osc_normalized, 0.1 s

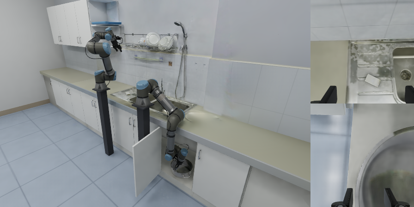R 213 -679 138, 6 33 -94, 99 8 9, 45. L 380 439 1341, 48 0 -88, -1 -100 0, 87. Camera -1088 -1492 1600, 69 61 -39, 66 -75 0

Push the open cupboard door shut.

[-0.102, -0.053, 0.116, 0.070, -0.018, -0.109, -0.04, 0.000, 0.000, 0.000, 0.000, 0.000, 0.000, -0.99]
